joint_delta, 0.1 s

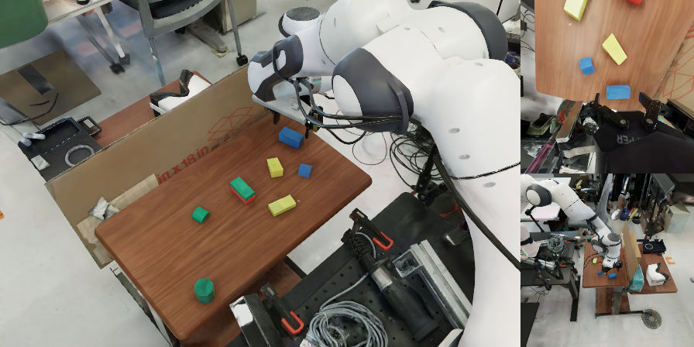R joints -5 50 -13 -92 17 141 44, 654 -193 53, 0 2 -100, 94 33 1, 88. Camera 52 404 972, 47 -38 -79, -63 -77 0

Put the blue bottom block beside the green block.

R501507498511489494505501
